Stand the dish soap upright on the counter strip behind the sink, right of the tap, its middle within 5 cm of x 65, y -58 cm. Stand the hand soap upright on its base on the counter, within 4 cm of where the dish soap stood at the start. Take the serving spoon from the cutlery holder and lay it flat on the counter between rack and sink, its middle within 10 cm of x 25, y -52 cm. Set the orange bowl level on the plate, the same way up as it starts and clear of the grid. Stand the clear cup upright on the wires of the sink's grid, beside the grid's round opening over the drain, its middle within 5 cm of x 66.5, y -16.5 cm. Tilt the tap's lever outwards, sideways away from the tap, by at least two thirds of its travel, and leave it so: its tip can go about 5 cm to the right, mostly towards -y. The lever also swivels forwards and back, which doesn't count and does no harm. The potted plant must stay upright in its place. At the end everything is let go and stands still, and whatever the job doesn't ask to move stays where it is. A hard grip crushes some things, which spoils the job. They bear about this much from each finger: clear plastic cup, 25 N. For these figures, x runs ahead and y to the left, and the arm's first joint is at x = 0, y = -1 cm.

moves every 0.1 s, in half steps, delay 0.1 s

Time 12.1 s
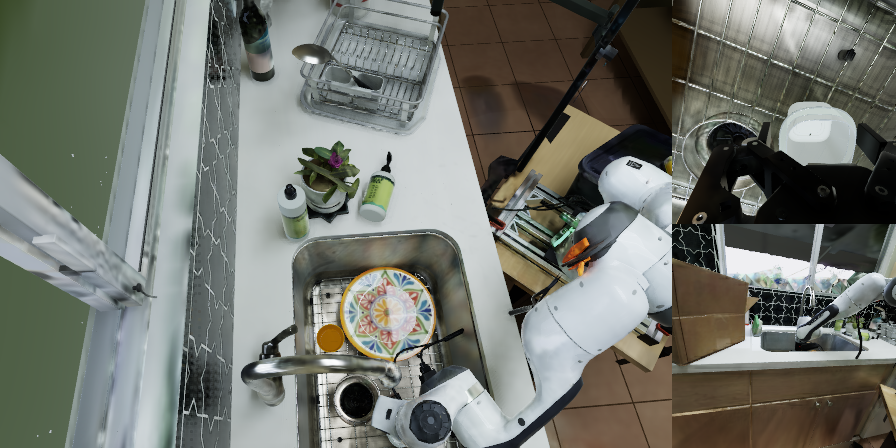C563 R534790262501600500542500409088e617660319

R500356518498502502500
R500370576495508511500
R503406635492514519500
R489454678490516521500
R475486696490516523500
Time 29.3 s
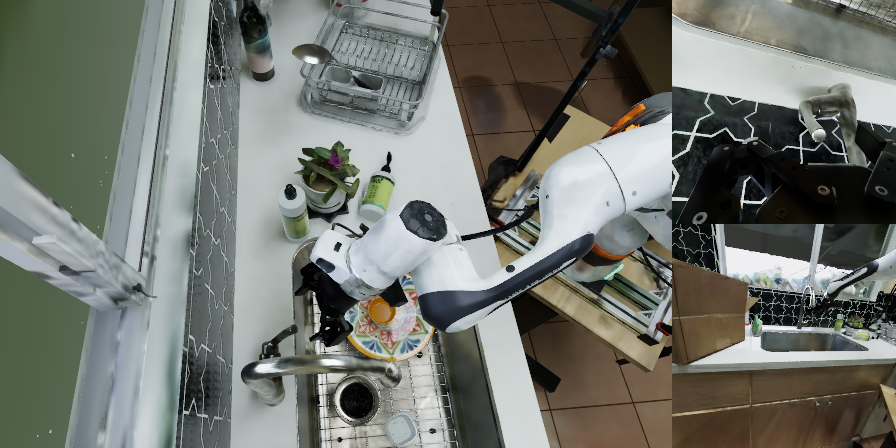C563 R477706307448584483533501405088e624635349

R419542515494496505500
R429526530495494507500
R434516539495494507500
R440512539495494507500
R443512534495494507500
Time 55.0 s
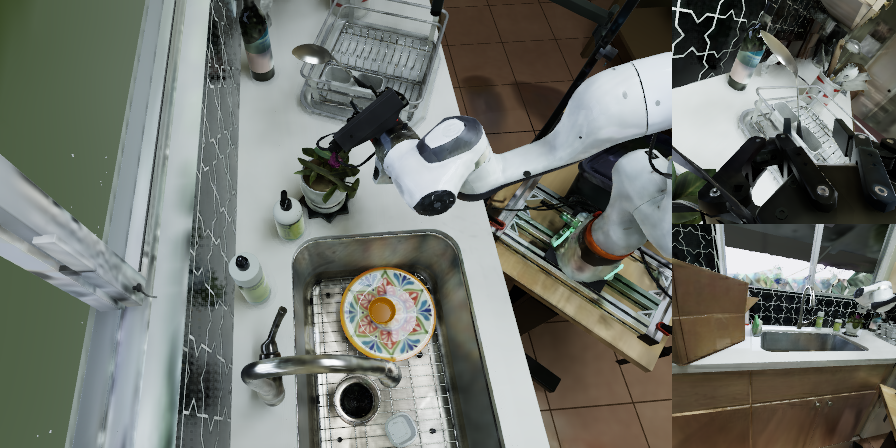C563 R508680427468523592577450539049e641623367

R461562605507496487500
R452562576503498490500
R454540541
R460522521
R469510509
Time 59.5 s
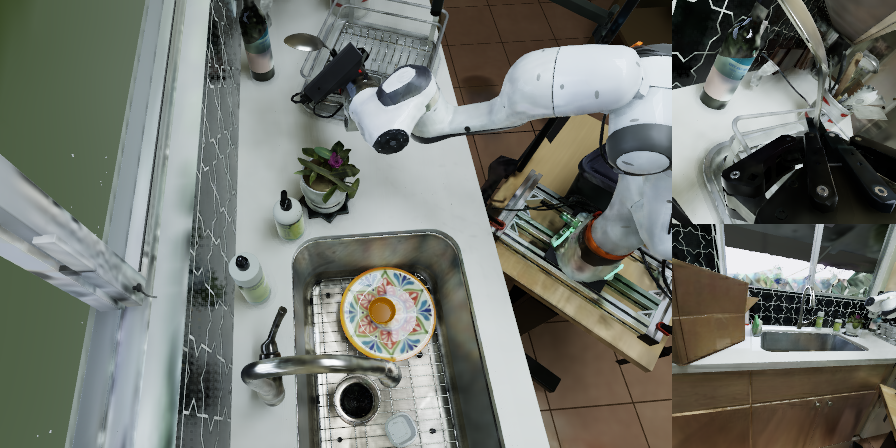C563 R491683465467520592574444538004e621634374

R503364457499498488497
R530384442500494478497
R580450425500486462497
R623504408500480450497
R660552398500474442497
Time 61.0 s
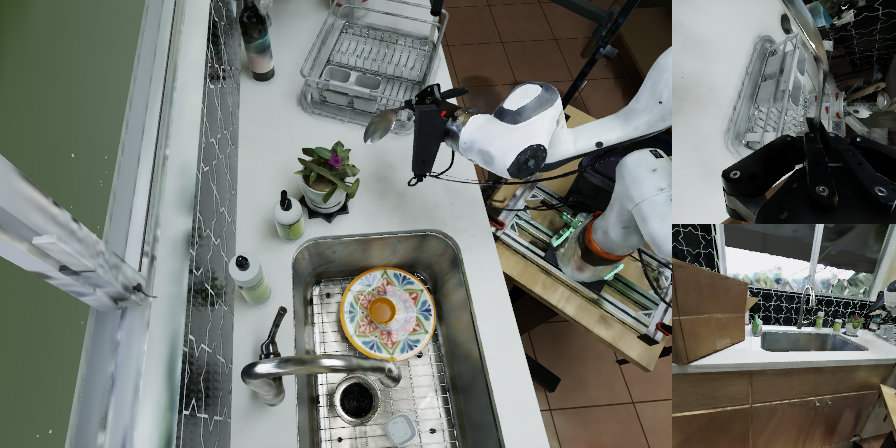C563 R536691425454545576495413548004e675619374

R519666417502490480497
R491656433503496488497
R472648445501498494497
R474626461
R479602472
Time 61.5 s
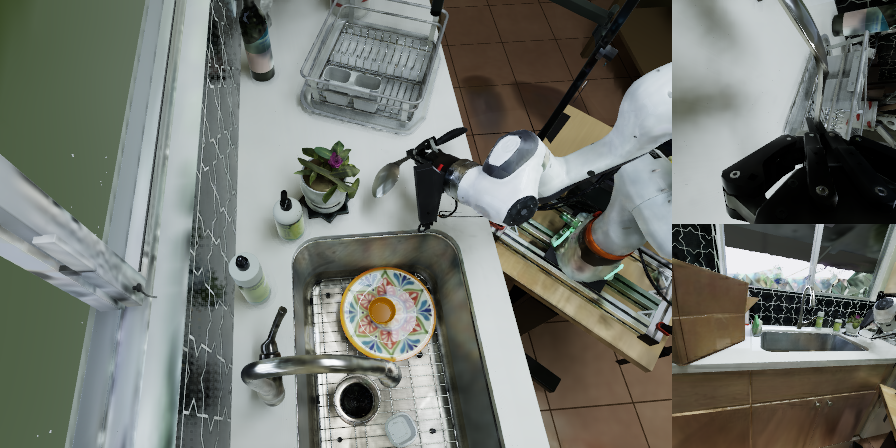C563 R539719412455550574483414548004e665619372

R486576483
R493562489
R497538488
R501518488
R501504488
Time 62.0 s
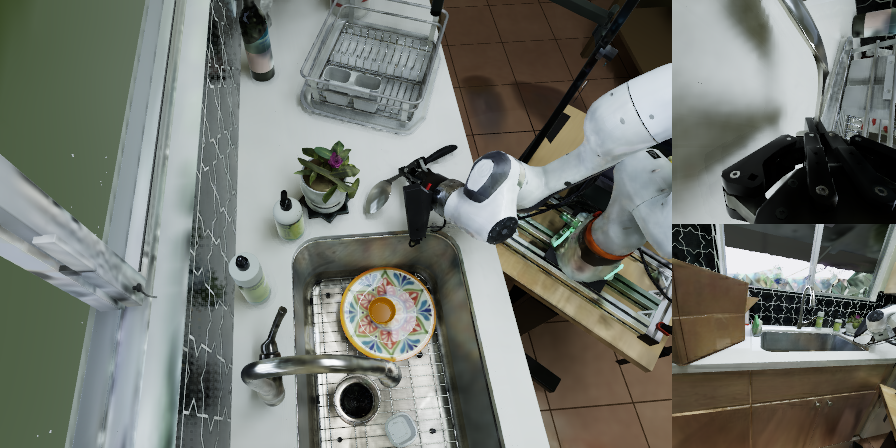C563 R536733411455550574482414548004e652620369

R503498488
R505496487
R507498487
R507498489
R507498493
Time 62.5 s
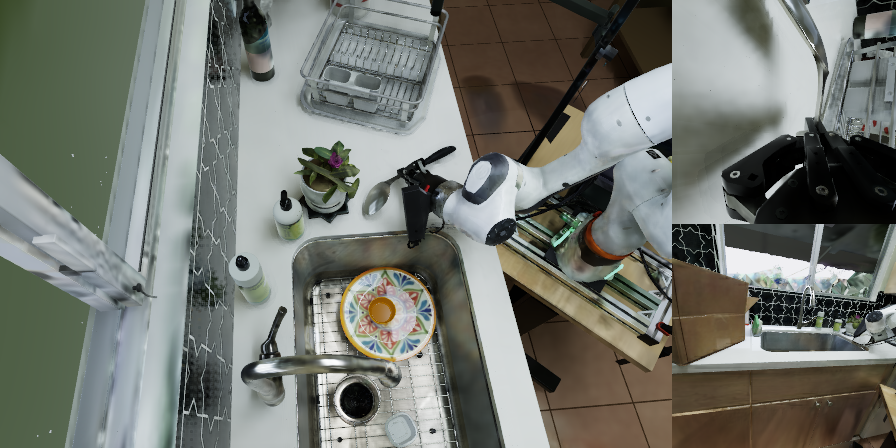C563 R535733410455550574482414548004e651620369

R510498497
R510498501
R510498501
R508496501
R506494501
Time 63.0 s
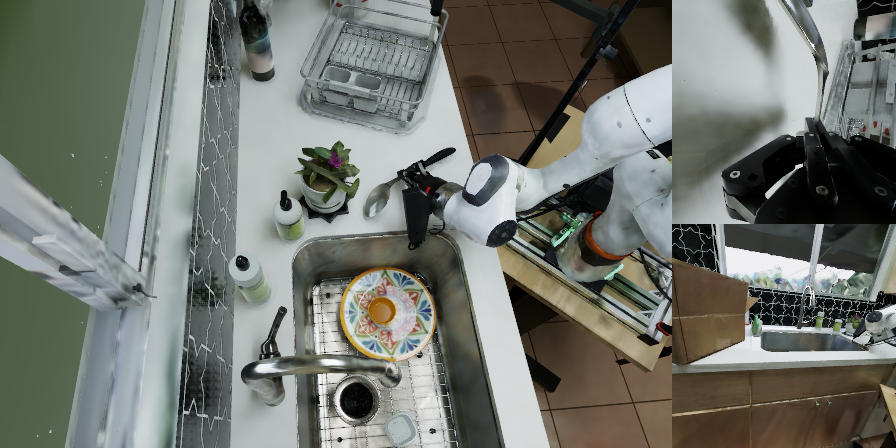C563 R536734409454550574482414548004e651620369

R506494501
R504494502
R502496502
hold
hold
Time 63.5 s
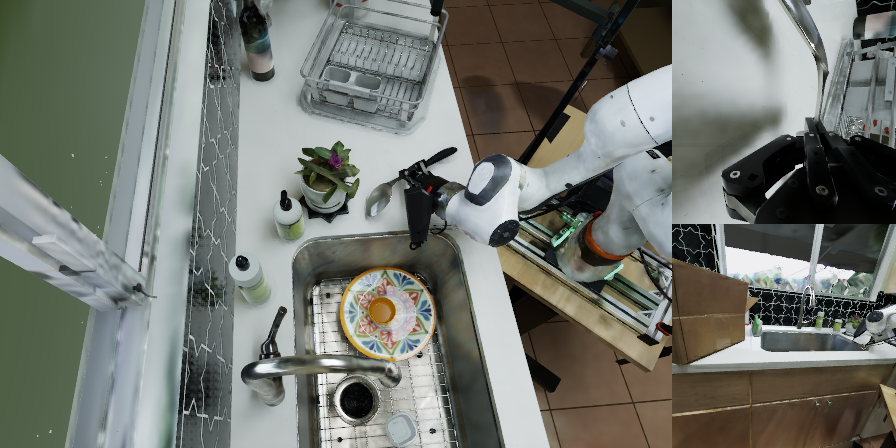C563 R536733410454550574482414548004e652620369

hold
hold
R500508500
R500516500
R500522500
R498526500
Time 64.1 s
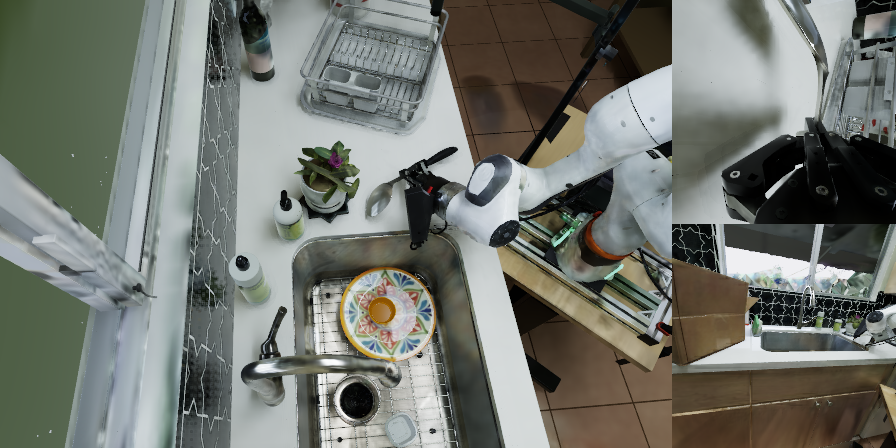C563 R537733410454550574482414547004e652620369

R496526500500502500530
R494524501500502500530
R492520501500502500528
R492516501500502500518
R492516501500502498509
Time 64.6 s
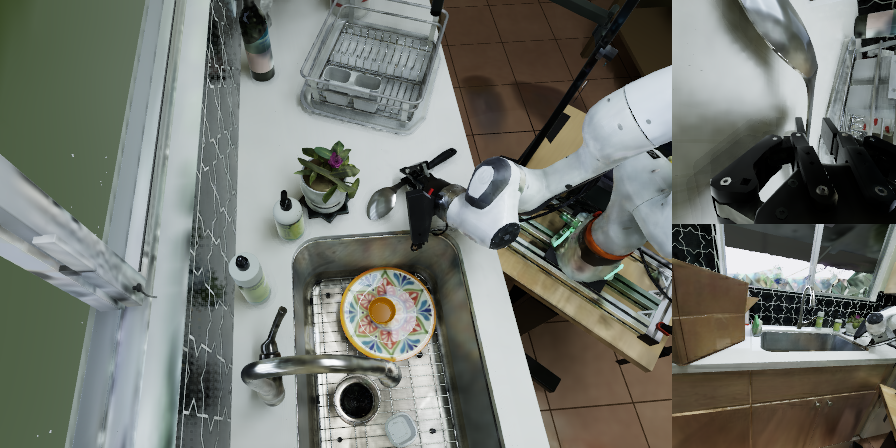C563 R538735410454549574483413547029e651620369

R492516501
R502512482500500498511
R512506464500500498511
R526494443500502500508
R543484431
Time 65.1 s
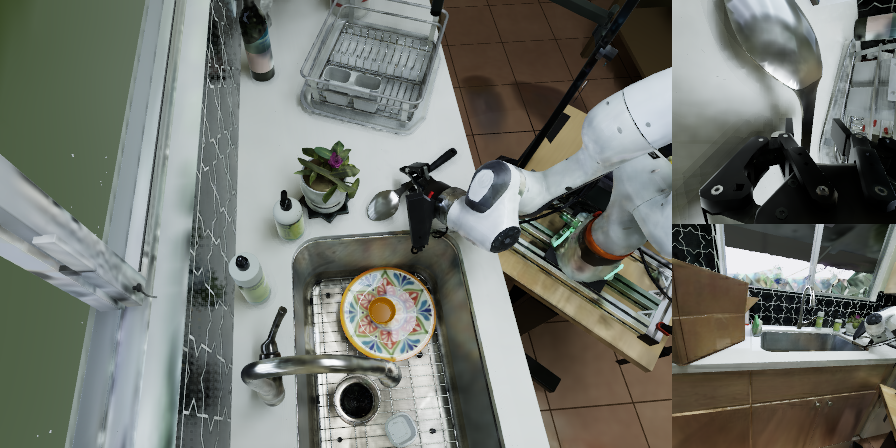C563 R537735407454549574482413546045e652620368

R555456411488510499540
R561428399477518496540
R546410404463530494540
R529404414451538491531
R508406427441544490522
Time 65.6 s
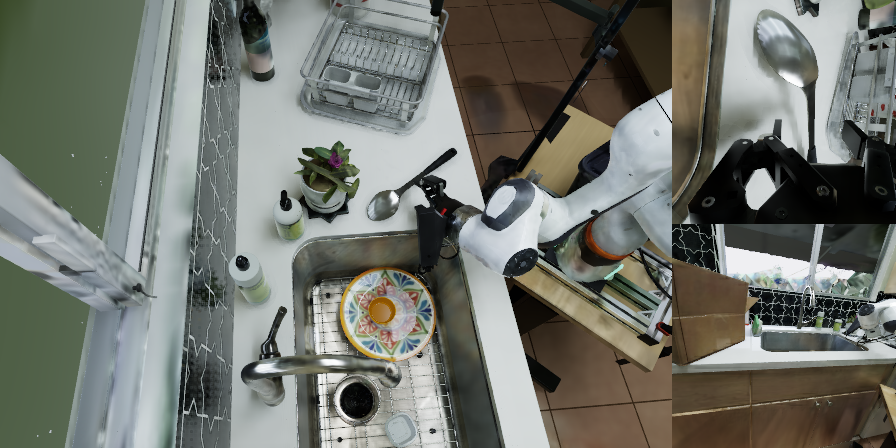C563 R544728390462557573488419557071e660619368

R491410433436548489512
R482416432436548489500
R476420430436548489500
R474420428436548489500
R470422425434550489500
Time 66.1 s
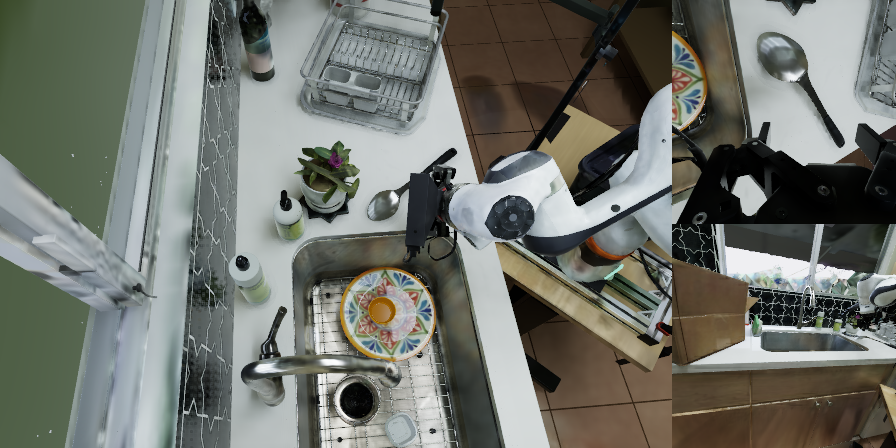C563 R545711377485583554510447584088e665619369

R466424427436548489500
R464428428438546489500
R465440441451534491500
R467452453461526492500
R473470471475516495500
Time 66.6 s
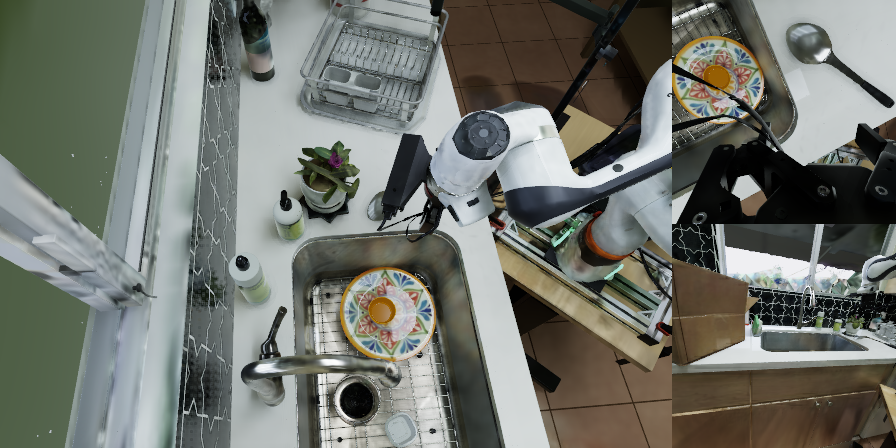C563 R543698365501597523535478591088e660619369

R478484482485508496500
R481490490492504497500
R485494492494502499500
R485492494494502499500
R487492493494502499500
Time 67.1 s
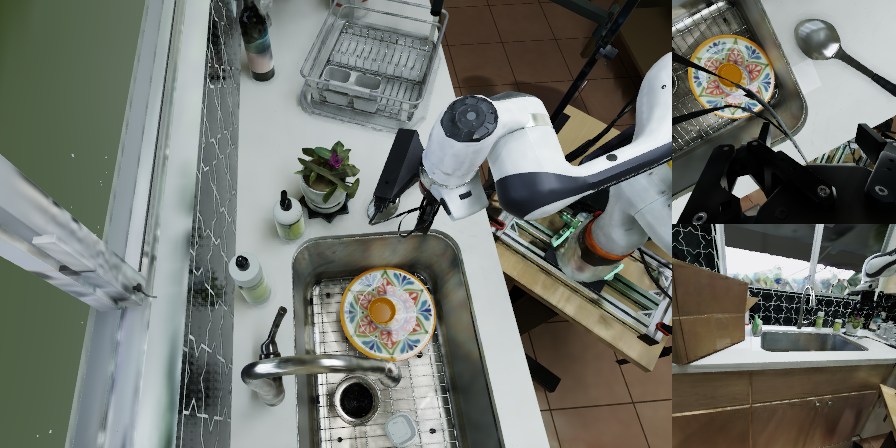C563 R541696362504598517538482591088e657619368

R487492495
R490494499
R494498499
hold
hold
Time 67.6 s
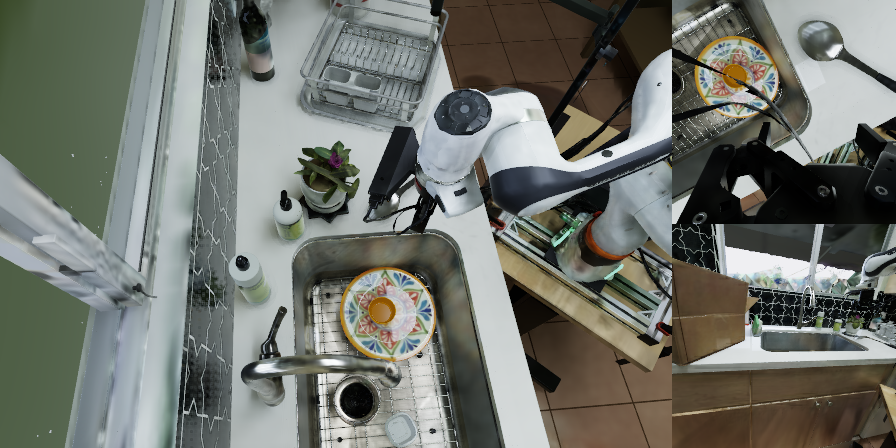C563 R540695362504599515540484590088e655620368

hold
hold
hold
hold
hold
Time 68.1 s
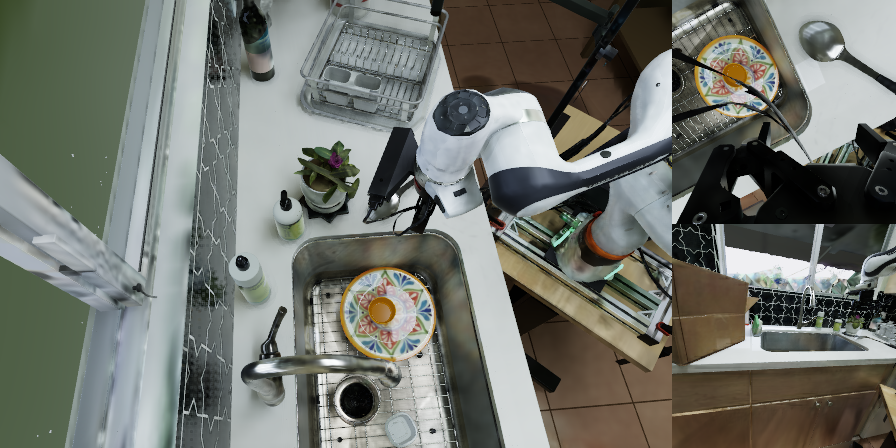C563 R540696362505599515539484591088e655620368

hold
hold
hold
hold
hold
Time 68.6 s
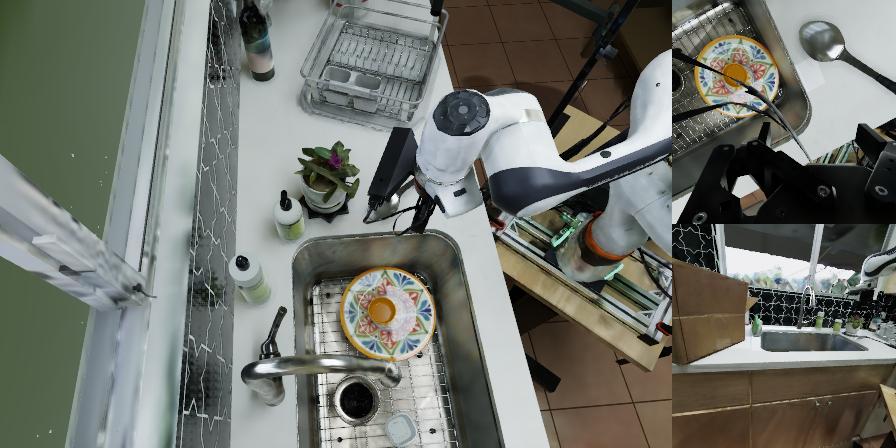C563 R540696362505599515539484591088e655620368

hold
hold
hold
hold
hold
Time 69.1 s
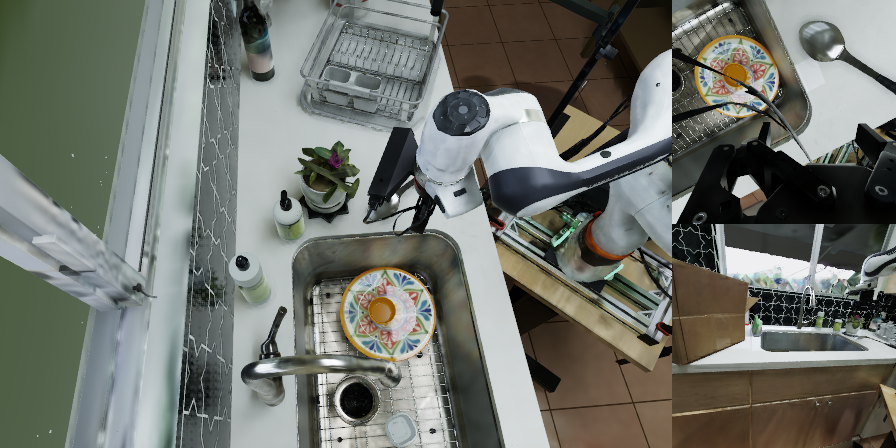C563 R540696362505599515539484591088e655620368

done
